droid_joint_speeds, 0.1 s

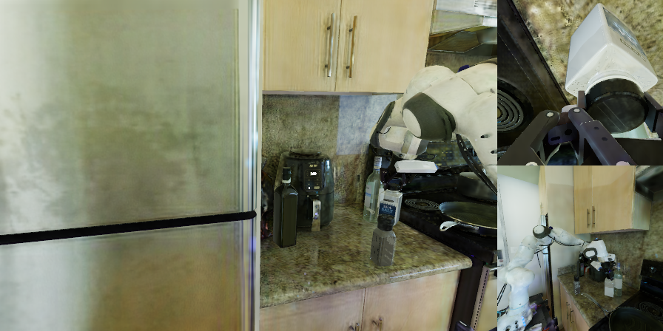R joints 34 30 -67 -111 44 138 -30, 613 -305 192, 31 -15 -94, 45 90 1, 55. Camera -167 661 530, 91 -36 -22, -37 -93 0

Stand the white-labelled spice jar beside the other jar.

[-0.01, 0.00, 0.01, 0.00, 0.00, 0.00, -0.01, 0.84]
